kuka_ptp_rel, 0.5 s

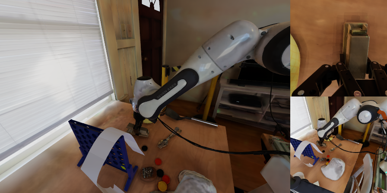R joints 1 52 -1 -83 5 144 -14, 758 7 26, 15 5 -99, -18 98 2, 37. Camera 471 432 532, 41 -78 -47, -89 -44 -5

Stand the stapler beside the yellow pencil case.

PTP_REL {A1 0.44, A2 0.13, A3 -0.50, A4 0.07, A5 0.62, A6 0.13, A7 -0.37}
GRIP(0.0)
